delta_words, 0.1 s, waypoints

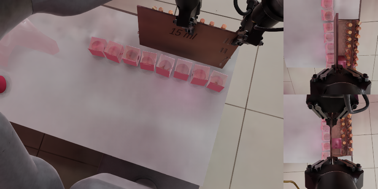R 201 615 259, -16 99 1, 30 4 95, 4. L 108 621 289, 21 97 -11, 31 4 95, 4. Camera 850, -2 98 22, 100 2 0

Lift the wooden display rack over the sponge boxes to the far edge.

R left 1 down 3 away 5 tipaway 1 close 4 L right 4 down 1 away 5 ccw 1 tipright 1 close 4
